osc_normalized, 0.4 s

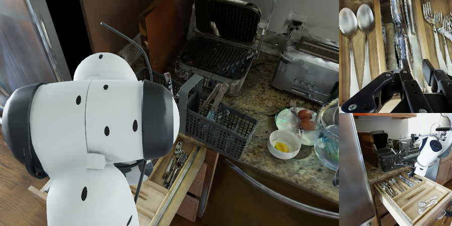R 471 131 -13, 53 -23 -82, -33 -94 5, 25. Camera -51 -112 866, 63 17 -75, 27 -96 0

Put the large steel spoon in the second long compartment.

[0.103, -0.002, 0.228, 0.232, -0.101, -0.386, 0.12]
